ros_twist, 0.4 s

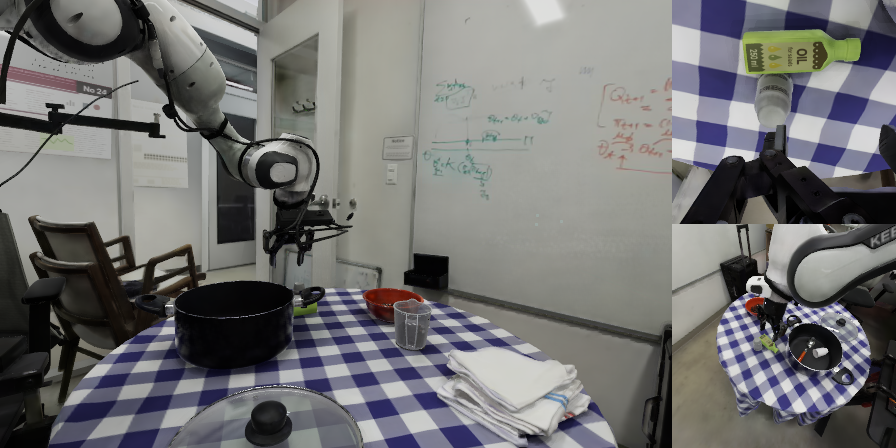R 686 285 135, 2 21 -98, -100 6 0, 64. Camera 360 -541 338, 50 86 -10, 87 -50 3

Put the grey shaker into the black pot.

twist: {linear: {x: 0.036, y: 0.004, z: -0.041}, angular: {x: 0.01, y: 0.01, z: 0.04}}
gripper: {position: 0.064}
